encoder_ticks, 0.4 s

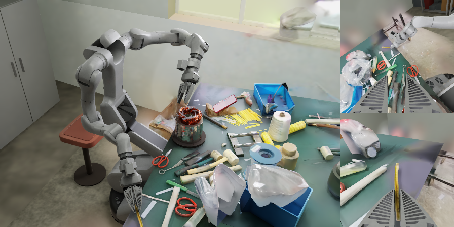R joints -99 6 33 -130 23 -53 -34, 421 -615 43, 51 -67 -53, -80 -61 0, 12. L joints 10 55 64 -116 -35 18 -62, 450 -74 316, -2 -76 -65, -83 38 -42, 43. Camera 899 -1457 1226, -29 77 -56, 94 35 0
919,2111,2425,573,2310,1445,1665,12,2159,2679,2781,727,1649,2252,1343,43

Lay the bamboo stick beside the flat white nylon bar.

901,2096,2416,594,2327,1480,1655,0,2159,2679,2781,727,1649,2252,1343,44
